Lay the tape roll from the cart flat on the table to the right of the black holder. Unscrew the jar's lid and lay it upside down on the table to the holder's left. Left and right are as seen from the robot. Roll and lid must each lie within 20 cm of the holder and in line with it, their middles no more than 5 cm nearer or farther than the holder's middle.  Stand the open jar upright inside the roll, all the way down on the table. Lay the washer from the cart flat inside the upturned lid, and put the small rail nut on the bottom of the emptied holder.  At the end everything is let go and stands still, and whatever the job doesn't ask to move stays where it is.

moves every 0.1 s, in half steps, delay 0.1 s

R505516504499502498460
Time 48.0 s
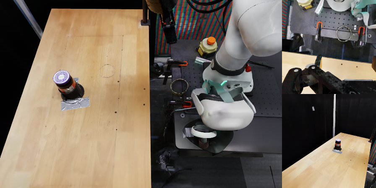C563 R523601356531594516509514401088e619520361

R508530507498502497460
R515556514495506494460
R518578517494508492466
R519588518491510492476
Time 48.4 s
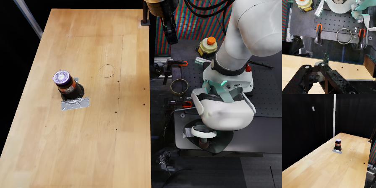C563 R525605357534593516508514401061e618520361

R520594520491510492486
R519596518490512490495
R520596517488512491500
R513570510491510494500
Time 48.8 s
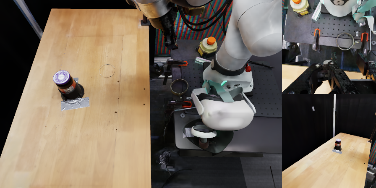C563 R528618360539591512505511401041e615519362

R514570512491508494500
R514574512490508493500
R516584515488510494500
R513568510488508494500
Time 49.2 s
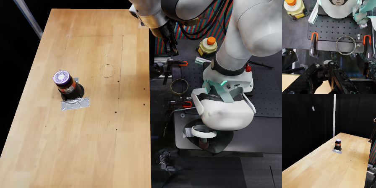C563 R531629363544589509501509400041e610518362

R514572512490508493500
R514576512490510493500
R516586515488510491500
R512568513490508493500
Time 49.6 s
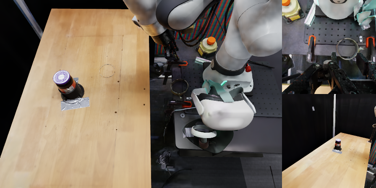C563 R535640365548588504498506400041e603516362

R513572510491508494500
R513578510491508494500
R517588510491508494500
R515570506492506496500
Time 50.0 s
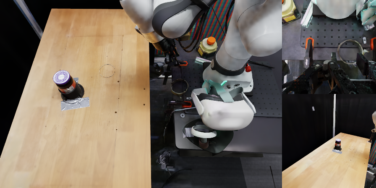C563 R537651367551586500495504400041e594515363

R514568505493506498500
R511562502494504499500
R510560500
R510554500
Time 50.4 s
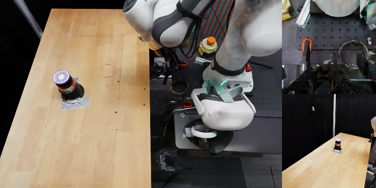C563 R540661368553585498493502400041e585515364

R507546500
R506536501
R503530500
R501526502
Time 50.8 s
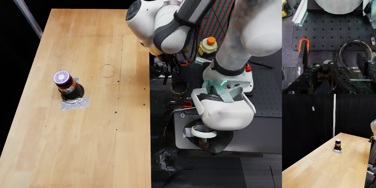C563 R542667367554584498493502400041e578515365

R501524502
R502524503
R502524503
R502520503
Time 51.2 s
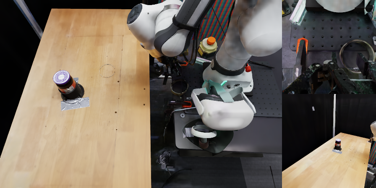C563 R543670367554584498493502400041e575516365

R500514503
R500508503
R497504502
R495504504
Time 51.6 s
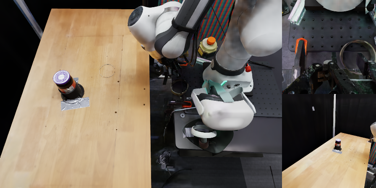C563 R543672367554584497493501400041e573516365

R495504504
R497502502
hold
hold
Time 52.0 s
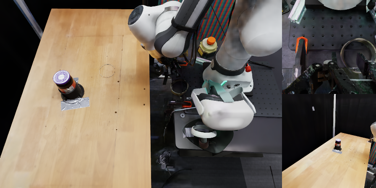C563 R543672368553585497492501400041e573516366

hold
hold
hold
hold
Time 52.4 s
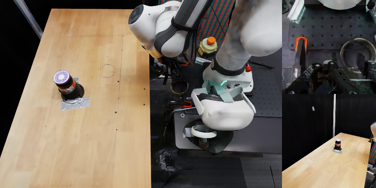C563 R543672368553585496492500400041e573516366

R504514499
R509528498
R513544498
R516552498
R515552496
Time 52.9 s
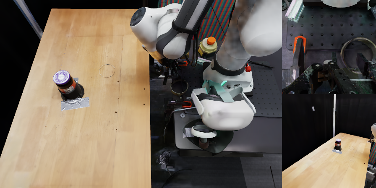C563 R544675368552585496492500400041e570517366

R510540497
R507534500
R504528499
R503526500
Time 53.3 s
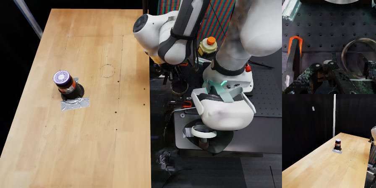C563 R546681367552585495492500400041e563519367

R503522500
R503522500
R504522502
R504522502
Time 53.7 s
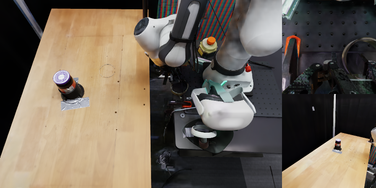C563 R546684367552585495492499400041e559520367

R502518503
R501514502
R500508503
R498504504502500499460
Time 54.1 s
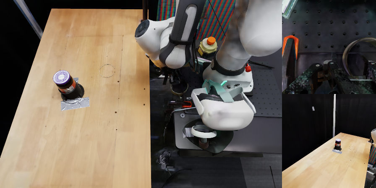C563 R547686367552585495492499400041e557521368

R495504504502500499460
R495502504502500499461
R495502504502500499470
R497502502502500499481
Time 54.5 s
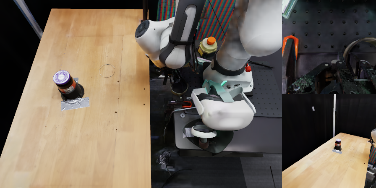C563 R547687367552585495492499400014e556521368

R497502502502500499490
R500502503502500499495
R500502503502500499495
R500500503502500499495
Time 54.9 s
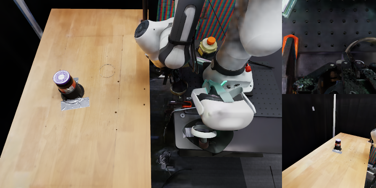C563 R547687367552585495491499400004e556521368

hold
hold
hold
hold
hold
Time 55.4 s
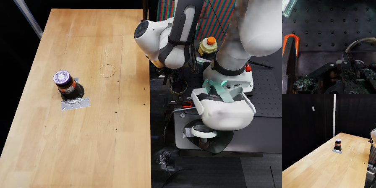C563 R547687367553585495491500400004e556521368

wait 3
R497484500
R491468502
R477430502
R461392504
R433382510501506504495
R411384515502512509495
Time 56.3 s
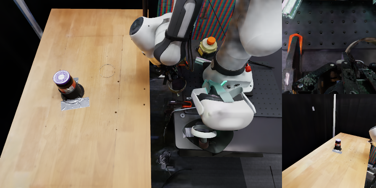C563 R543681368555584495491500400004e560520368

R405416517503518510495
R406446518502520509495
R411470515500522507495
R436484505500516503495
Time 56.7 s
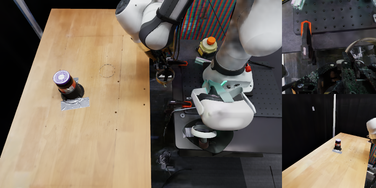C563 R528669372549587494483502401004e568517367

R434492502498518501495
R427494500498520501495
R413494501498522504495
R429492496497518502495
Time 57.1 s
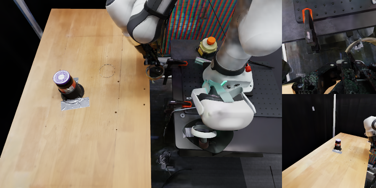C563 R518668376546589492475504403004e564518369

R424492495495520504495
R419492496495520504495
R408490497496524505495
R427490493495518504495
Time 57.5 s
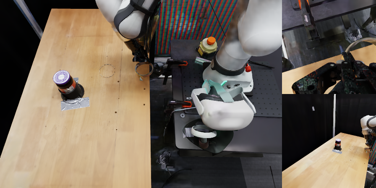C563 R507668379542590490466505406004e558520371

R424490492495518504495
R420490493495520504495
R406488495495522504495
R424488492494518502495
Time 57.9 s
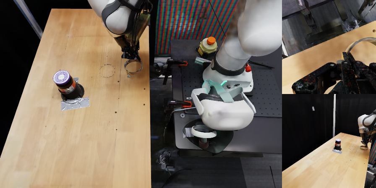C563 R495668383538592487458505410004e553523372

R420490493494518502495
R416490491495520504495
R405490494496522505495
R423488488495518504495
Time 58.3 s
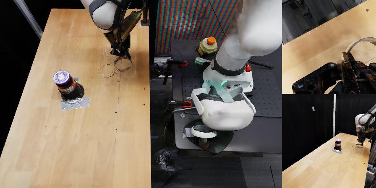C563 R484668386534593486449505414004e548526374

R419488489494518505495
R414488489494520505495
R402486493495522506495
R420486487494518505495
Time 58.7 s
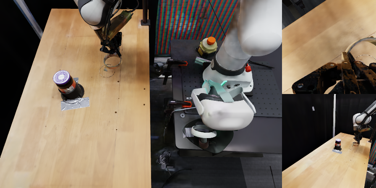C563 R473668389530594484441505419004e542529376

R418488487494518505495
R412488486494520505495
R400486490495522506495
R418486487494516505495
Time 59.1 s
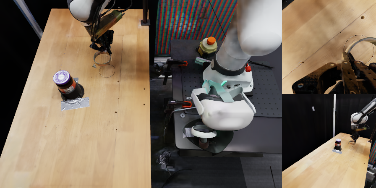C563 R462668392526595483434504425004e538533377

R415492487494516505495
R411498485492516503495
R404502485494518505495
R402522483492514503495
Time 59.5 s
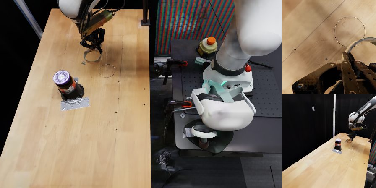C563 R451669395522596483428504431004e532539378

R409536479492508503495
R419544476491506502495
R431538472491504502495
R442530469491502502495
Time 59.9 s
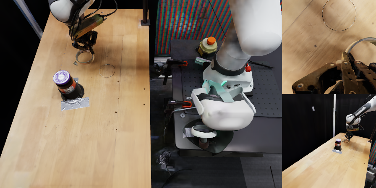C563 R440675397520596483424504435004e525547380

R449520466490500503495
R457512462490500503495
R463506460488500501495
R467502460488500501495
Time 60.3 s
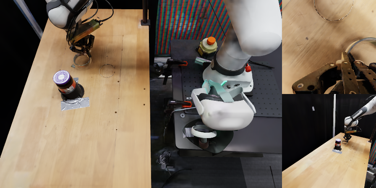C563 R435681399519597483424504435004e520554381

R470500460488500501495
R473494460490500503495
R477494460490500503495
R480496457490500503495
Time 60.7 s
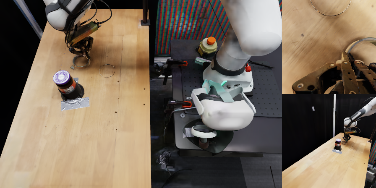C563 R434684399520596482424504435004e519557382

R482494459490500503495
R483492458490500503495
R483490458490500503495
R483490458490500503495
R483490458490500503495
R483490458490500503495
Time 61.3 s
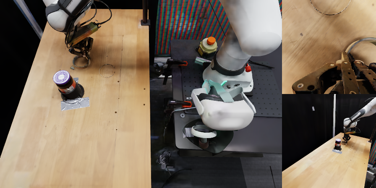C563 R433685398520596482424503435004e518558382

R485490464491500502495
R490490477
R496490491
R499494498
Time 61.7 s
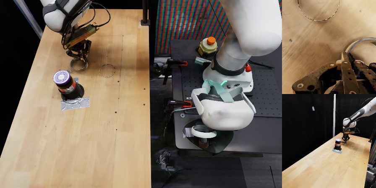C563 R431684394519596478423500436004e518558381

R503496500
R504500502
R504500502
R504500502
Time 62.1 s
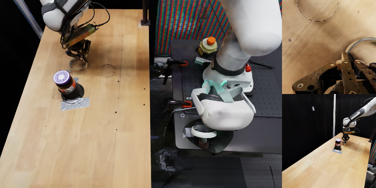C563 R431684393519596477423500436004e518558381

R504500502
R504500502
hold
hold
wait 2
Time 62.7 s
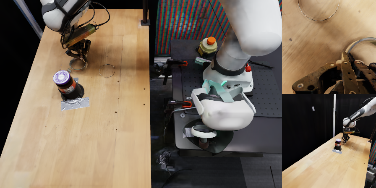C563 R431684394519596478424500435004e518558381

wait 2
R503502500
R502506499
R500506500501500502525
R498504501501500502525
R498502501501500502524
R496502501501500502515
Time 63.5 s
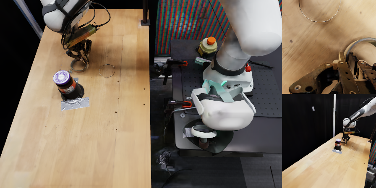C563 R432685393519596478424500435019e518558381

R496502501501500502505
R496502501
R497502502
R497502502
R497502502
R497502502
R497502502
hold
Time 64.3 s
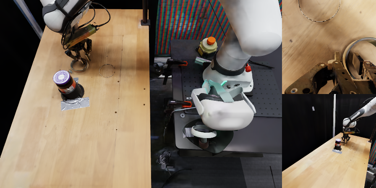C563 R432685393519596478424500435029e518558381

R498478501
R500454500
R498412494502492503540
R499372486502484503540
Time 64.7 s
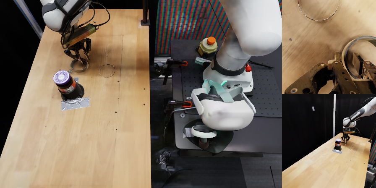C563 R430683394518596478424499435030e519557381

R506350471505470506540
R511342462509458508540
R516354451510452510538
R518366444512448509529
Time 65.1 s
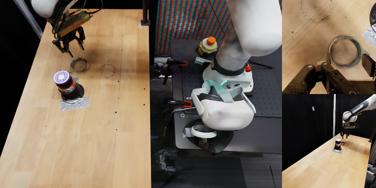C563 R426663390513598482433496426063e524548377

R518396434512450509520
R514422429512452509511
R514448442509462506500
R506472438509464506500
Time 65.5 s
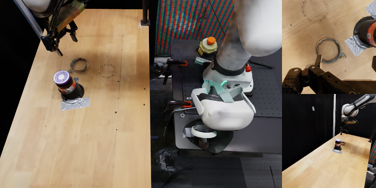C563 R425647379510599490453495412088e530539372

R496486435509464508500
R491494432510464510500
R490496430510466510500
R490496437510470510500
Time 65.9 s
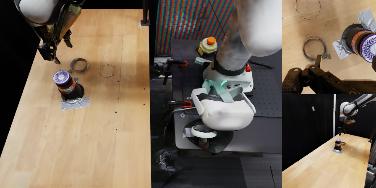C563 R424645367507600494470496405088e532537368

R490496447509474508500
R493494460508478507500
R494494469506482505500
R496494481506486505500
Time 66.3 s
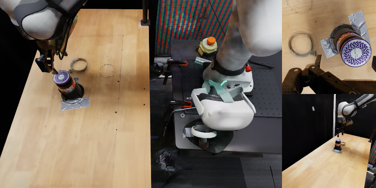C563 R422646357504600497482498402088e532537365

R495494486505488504500
R497496490505490504500
R497496490505490504500
R496496488505490504500
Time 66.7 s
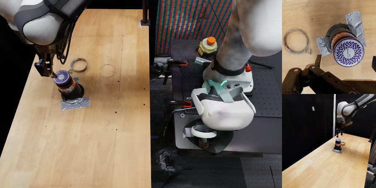C563 R422646354502600498487498401088e532537364

R496496488505490504500
R496496488505492504500
R496496495505494504500
R498496501504496502500
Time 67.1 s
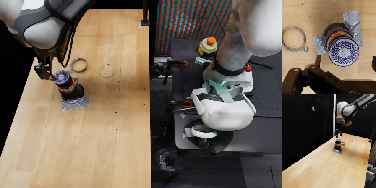C563 R421646351501600498490498401088e532537363

R499496506
R498496507
R498496507
R498496507
R499496506
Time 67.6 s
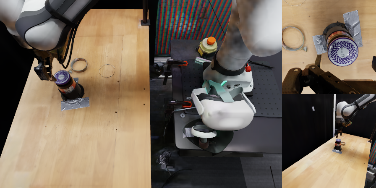C563 R421646351501600499491499400088e532537363

R500496503
R500496503
R500496503
R500496503
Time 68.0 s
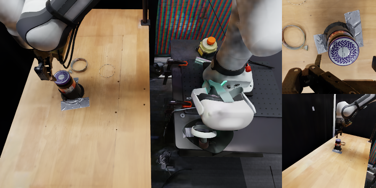C563 R421646351500600500492500400088e532537363

hold
hold
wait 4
R502512499
R500524497
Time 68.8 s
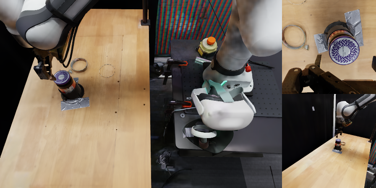C563 R421645352500600500492500400088e532537363

R499538496
R496548495
R494550495
R492540496
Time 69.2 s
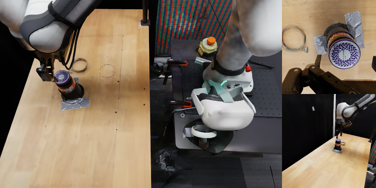C563 R422649351501600500492500400088e532538363

R490534497
R490530497
R490528497
R490526497
